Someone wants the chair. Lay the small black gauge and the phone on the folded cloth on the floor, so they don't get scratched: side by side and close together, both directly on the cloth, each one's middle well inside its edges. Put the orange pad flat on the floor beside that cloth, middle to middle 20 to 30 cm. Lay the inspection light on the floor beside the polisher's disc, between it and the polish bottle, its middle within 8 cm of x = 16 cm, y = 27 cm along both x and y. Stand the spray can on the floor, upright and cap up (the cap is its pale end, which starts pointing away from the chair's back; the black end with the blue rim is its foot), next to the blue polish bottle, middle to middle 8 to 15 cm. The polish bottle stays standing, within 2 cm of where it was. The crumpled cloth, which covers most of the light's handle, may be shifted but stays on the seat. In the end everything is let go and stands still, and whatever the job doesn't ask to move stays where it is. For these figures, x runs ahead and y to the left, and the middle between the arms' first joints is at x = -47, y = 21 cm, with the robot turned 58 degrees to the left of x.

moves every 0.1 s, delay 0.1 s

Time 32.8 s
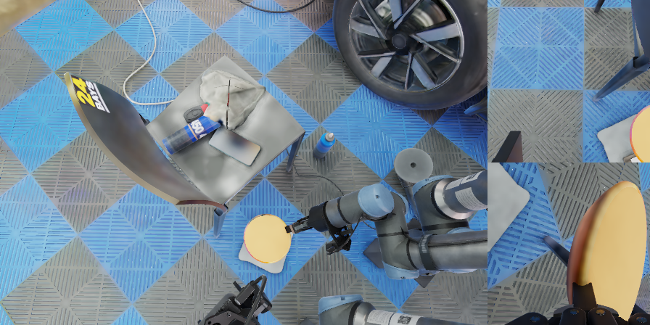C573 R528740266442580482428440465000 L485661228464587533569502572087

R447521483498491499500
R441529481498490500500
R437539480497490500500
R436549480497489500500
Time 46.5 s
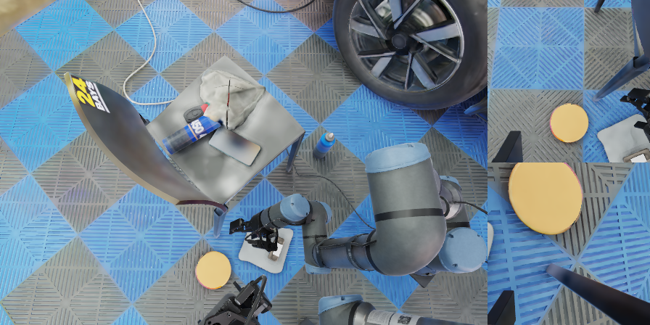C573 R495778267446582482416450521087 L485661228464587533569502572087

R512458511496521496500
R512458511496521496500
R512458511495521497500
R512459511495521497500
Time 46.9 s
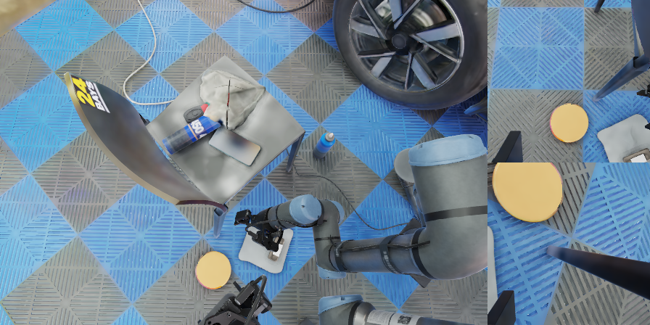C573 R499765271447584490421455542087 L485661228464587533569502572087

R512459511495520497500
R512458512495520497500
R513458512495521497500
R513459511495521497500
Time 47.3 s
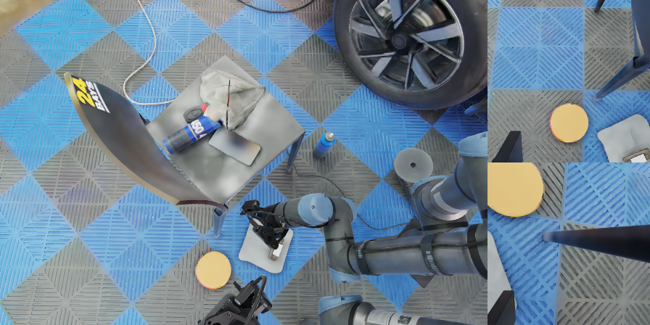C573 R504749276449586500435462566087 L485661228464587533569502572087

R512458511495521497500
R507472507497513498500
R503487503499506499500
hold
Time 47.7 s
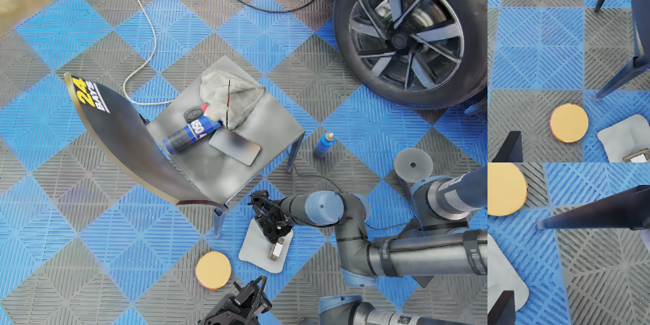C573 R507739278452588505448467578087 L485661228464587533569502572087

hold
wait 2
R498499503499502500500
R491497512498508498500
R482495526495518496500
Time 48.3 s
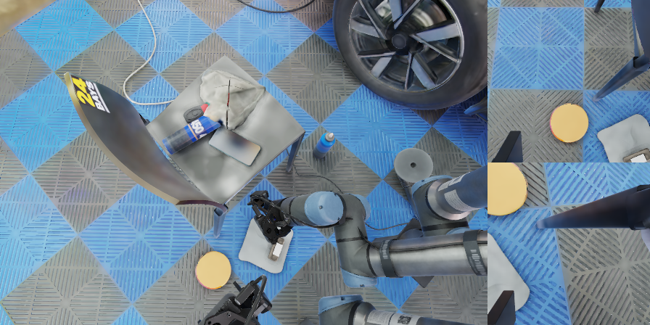C573 R506739279453588506449467579087 L485661228464587533569502572087

R475492540492527494500
R473489553490534493500
R474486562490538492500
R477484569490542492500
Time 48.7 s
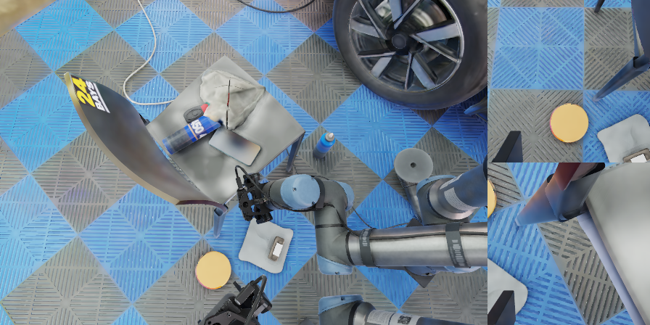C573 R498735294462592511476479595087 L485661228464587533569502572087

R483482573491543492500
R489481573492543493500
R496481568493539493500
R501484559495534495500
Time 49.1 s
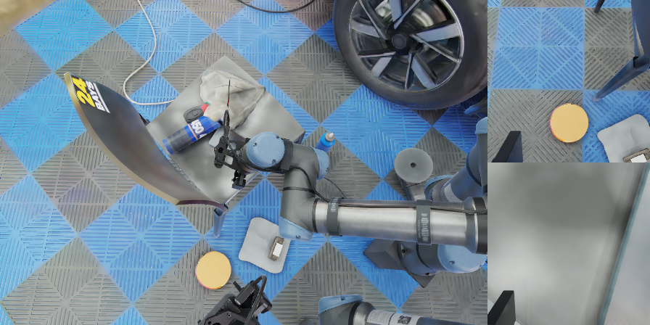C573 R492728322482597516533490594087 L485661228464587533569502572087

R503487546496526496500
R503492529498517498500
R501496513499507499500
R501499503
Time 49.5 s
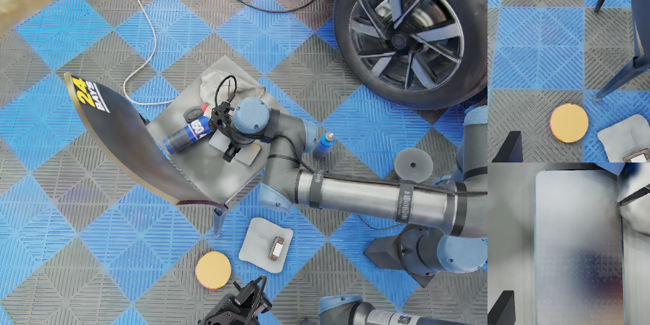C573 R493725334489598517554492584087 L485661228464587533569502572087

hold
hold
hold
R500506501
R500512501500501499500
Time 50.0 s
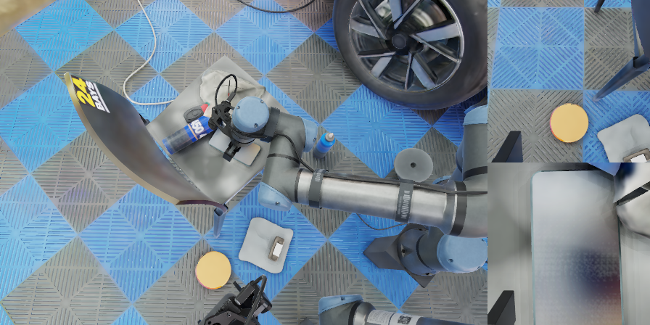C573 R493725334489598517554492584087 L485661228464587533569502572087

R500517501
R500518501
R499517501
R500516500
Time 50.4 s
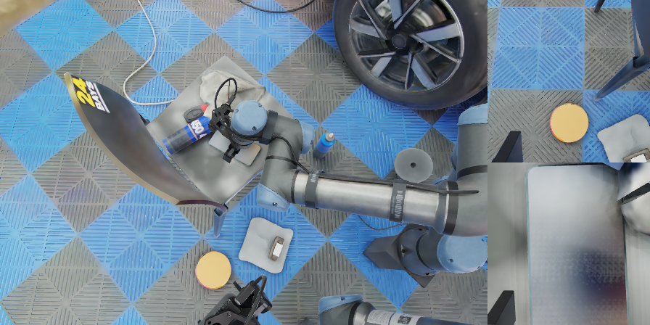C573 R493730334490598517555491583087 L485661228464587533569502572087

R499515501
R499516502
R498517503
R499514503
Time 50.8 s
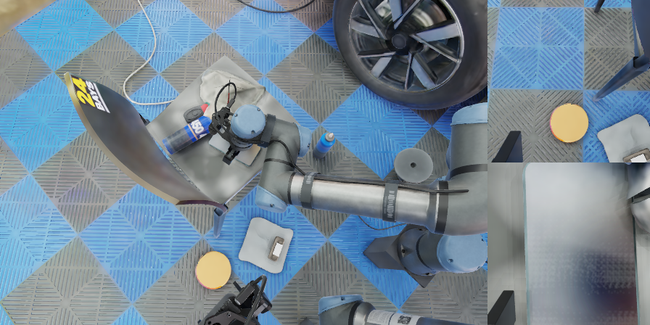C573 R492735335490598517555491583087 L485661228464587533569502572087

R500511502
R500508502
R500507501
R499505501
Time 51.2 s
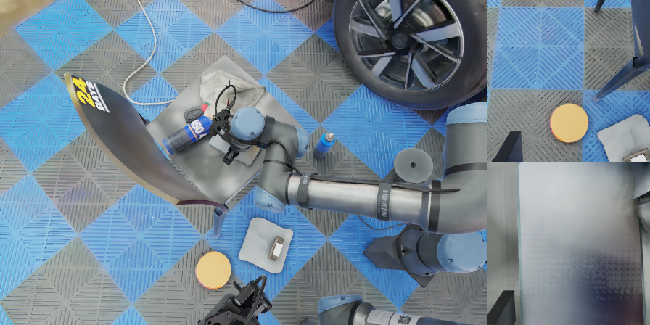C573 R492739336490598517555491583087 L485661228464587533569502572087

R500503500500500500460
R500502500500500500460
R500501500500500500460
R500501500500500500460
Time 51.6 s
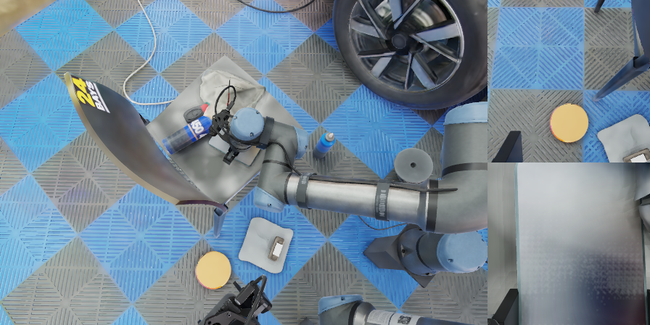C573 R492740336490598517555491583080 L485661228464587533569502572087

R500500500500500500460
R500500500500500500460
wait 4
R509494494
R517487488
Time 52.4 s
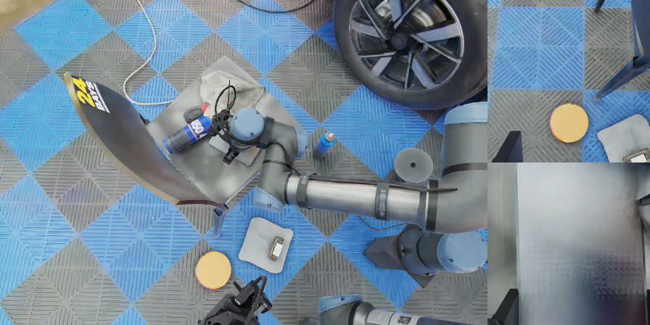C573 R492740336490598517555491583080 L485661228464587533569502572087

R524473484
R521462485
R513471491
R505486495
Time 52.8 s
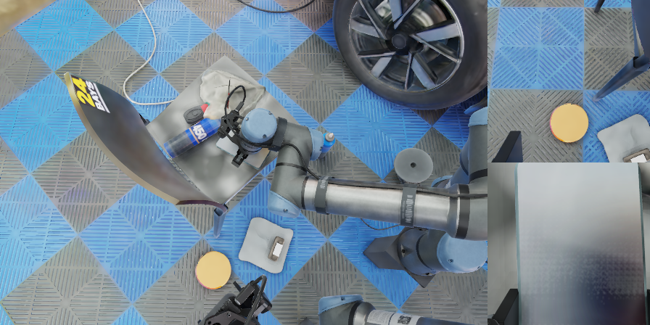C573 R500730330490598517555491583080 L485661228464587533569502572087

hold
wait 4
R500499496500498501490
R502501485501492502490
R505504470503483504490
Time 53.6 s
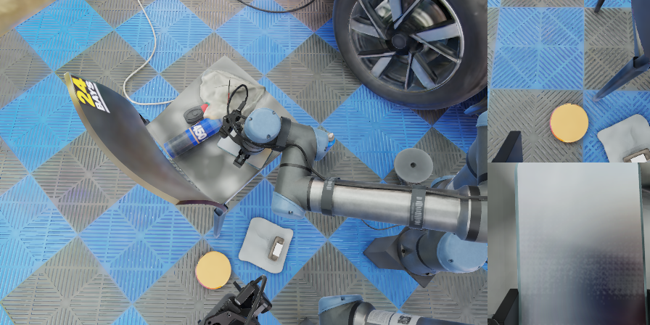C573 R501729329489598517553491585080 L485661228464587533569502572087

R509506455504474506490
R515507445506467507490
R522507439507463508490
R529508438509462509490
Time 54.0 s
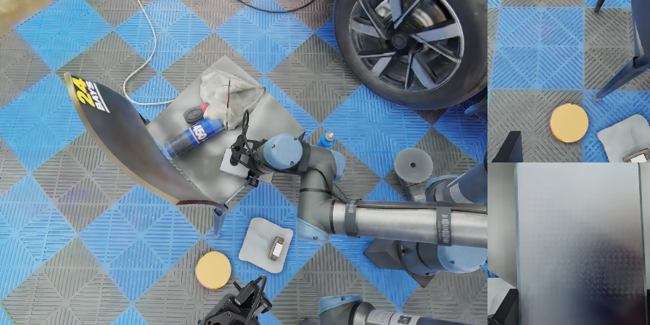C573 R505732310475595517519488597080 L485661228464587533569502572087

R534508442509462509490
R536508447510465509490
R534507457509469508490
R529506467507476507490
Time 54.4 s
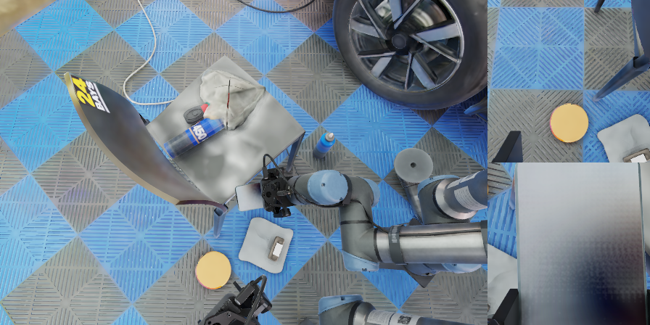C573 R516735293459590513481478596080 L485661228464587533569502572087

R518503481504485504490
R508501491502494502490
R501500498
hold
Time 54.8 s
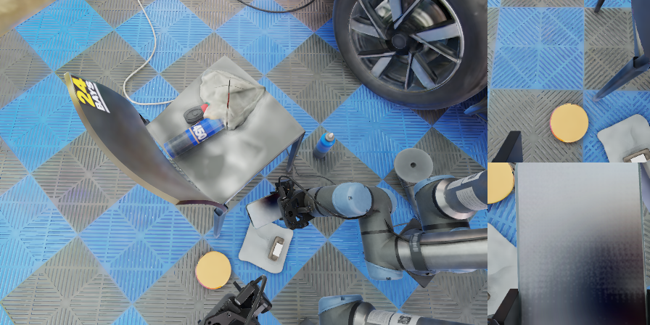C573 R523736286453587510467472590080 L485661228464587533569502572087

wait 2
R498504499500499499490
R493513496500496497490
R485527492500491495490
R478542488500487493490
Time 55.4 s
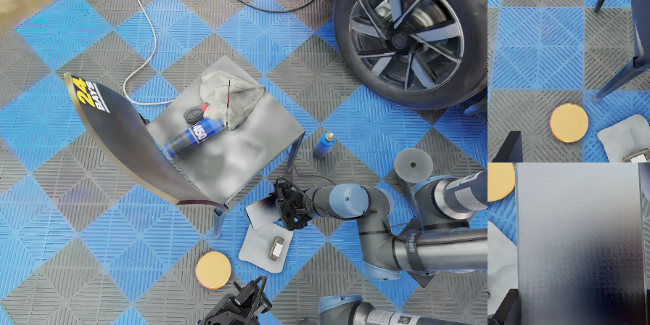C573 R520740285455589508462473588080 L485661228464587533569502572087

R474557485500484491490
R473571482500482490490
R475584481499479489490
R480594481498478489490
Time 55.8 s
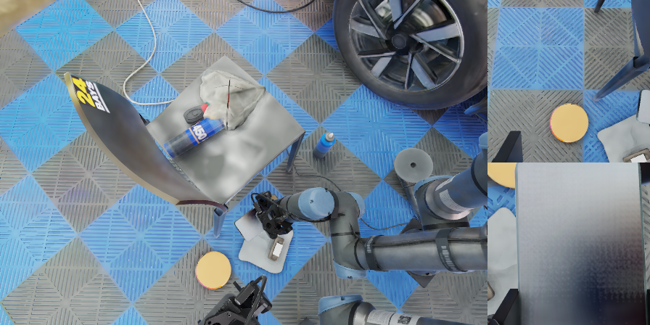C573 R511763279465594499440478577080 L485661228464587533569502572087

R487601481497477489490
R495605481496478491490
R503604482495478492490
R511599484495480493490
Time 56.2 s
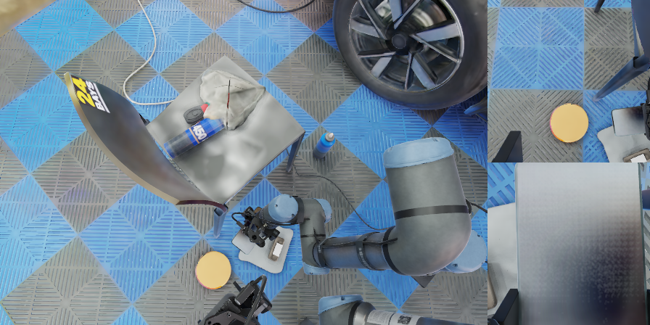C573 R508795273477597488421489560080 L485661228464587533569502572087

R516589486495483493490
R518576488495486495490
R516558491496489496490
R512537495497493498490
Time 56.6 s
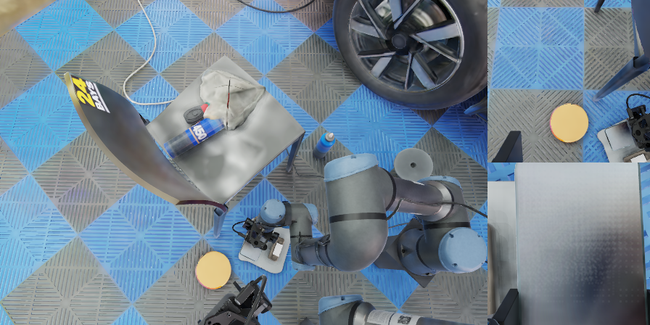C573 R513826268488597478410498543080 L485661228464587533569502572087

R506516498499497499490
R502504500
hold
hold
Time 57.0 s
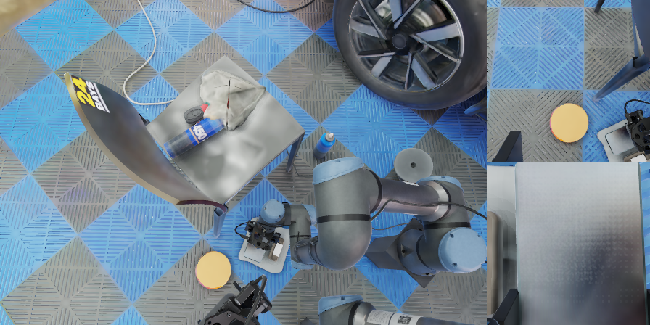C573 R515833267490597476408500539080 L485661228464587533569502572087

hold
R500504498
R500508497
R500514497
R500516499
R500518500
R500513500
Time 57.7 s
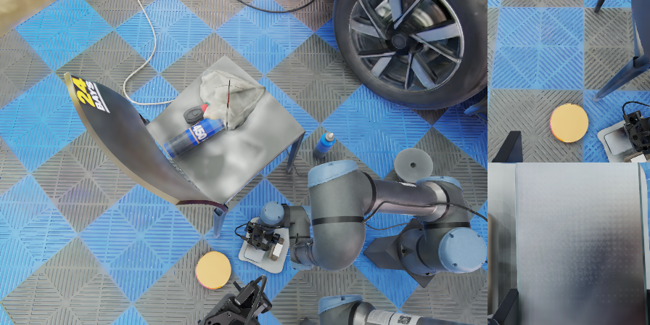C573 R515838266490597476408500539080 L485661228464587533569502572087

R500510500
R500508500
R501507500
R501505500
